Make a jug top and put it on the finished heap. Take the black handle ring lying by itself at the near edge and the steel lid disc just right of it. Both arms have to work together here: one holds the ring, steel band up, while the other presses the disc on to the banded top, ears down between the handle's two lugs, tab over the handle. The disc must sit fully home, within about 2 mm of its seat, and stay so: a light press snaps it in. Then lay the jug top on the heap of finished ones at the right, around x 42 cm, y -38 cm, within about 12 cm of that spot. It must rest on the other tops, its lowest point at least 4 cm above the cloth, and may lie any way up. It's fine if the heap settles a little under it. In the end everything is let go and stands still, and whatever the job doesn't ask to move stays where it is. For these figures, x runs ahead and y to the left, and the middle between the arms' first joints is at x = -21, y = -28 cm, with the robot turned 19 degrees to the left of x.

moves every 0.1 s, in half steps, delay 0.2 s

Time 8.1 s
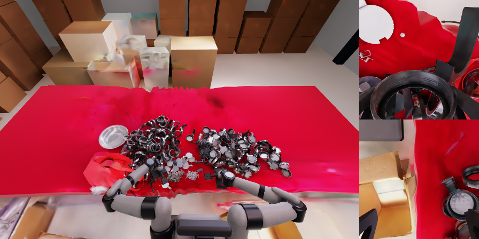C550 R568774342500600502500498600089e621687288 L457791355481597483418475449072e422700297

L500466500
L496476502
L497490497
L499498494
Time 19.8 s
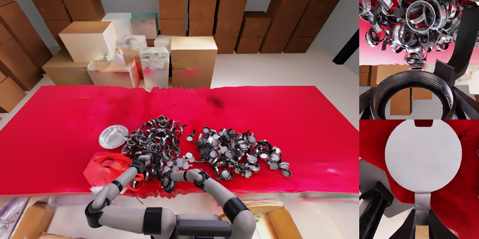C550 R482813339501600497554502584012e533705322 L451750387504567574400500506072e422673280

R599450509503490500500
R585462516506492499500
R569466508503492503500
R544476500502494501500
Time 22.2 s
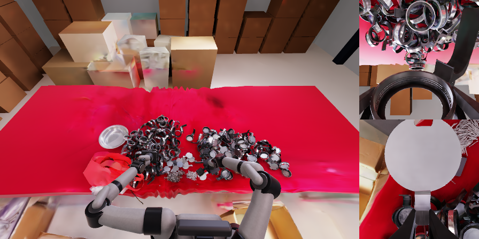C550 R552762356497600495444502583012e582651301 L451750387504567574400500506072e422673280

R554452529499464504500
R550450528501462506500e535514492
R554454526502462504500e534518497
R558456524500464503500
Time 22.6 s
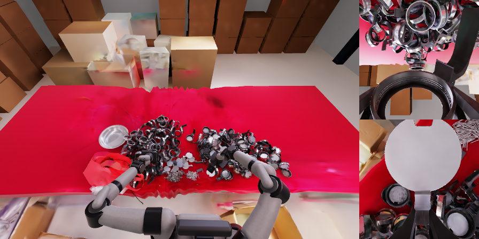C550 R563752361495600493423501564012e589652298 L451750387504567574400500506072e422673280

R552464522499470502500
R537468518500474503500
R528476513499478502500
R524480512499482502500
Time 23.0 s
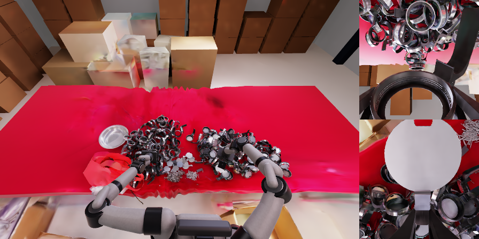C550 R573744366496600492410500543012e593655299 L451750387504567574400500506072e422673280

R521480512500484503500
R515482510500482503500
R505488507500490503500
R497496503
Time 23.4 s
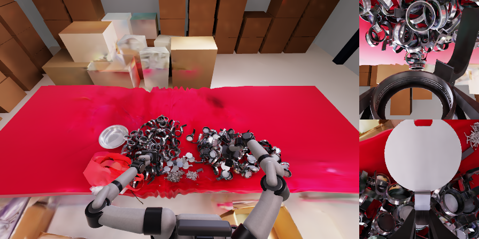C550 R580740368497600491405500531012e593657301 L451750387504567574400500506072e422673280

R493500499
R494498501
R494496501
R494496501
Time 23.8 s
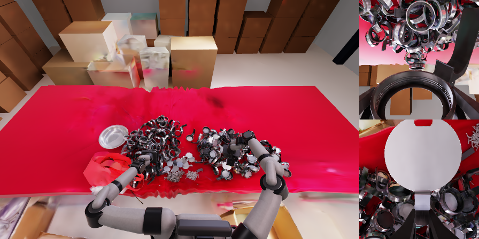C550 R581739369497599490404500528012e593657302 L451750387504567574400500506072e422673280

R496498502
R496498502
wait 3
L506502505501502498490e501502506
L527508514504506498490e503510518
L558516527510512498490e506518536
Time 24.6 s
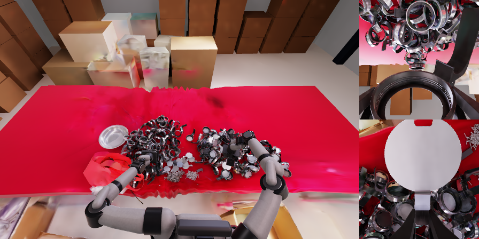C550 R580739369496599491404499528012e593657302 L451750387504567574400500506072e422673281

L588522539515518494490e512528554
L619526541519526492490e521534569
L649524540523532491490e530540579
L678524530525538489490e541544586
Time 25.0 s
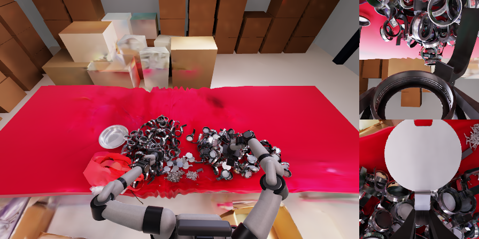C550 R580739369496599491404499528012e593657302 L464753393513561578401502516072e424677288

L700514515527544486490e553546590
L715506494528550485490e562544588
L723502469530552483490e573544584
L722490447529554480490e583540576
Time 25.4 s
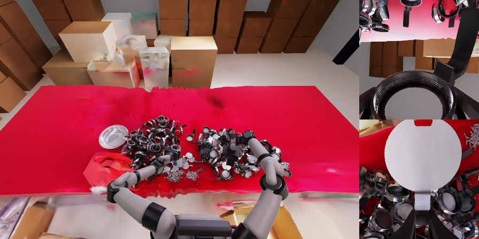C550 R580739369496599491404499528012e593657302 L499757397540544581409504542072e432685305

L715482421528556479490e586536566
L697476406526554478490e586532556
L671472397523550478490e582526545
L642472397519546480490e576520534
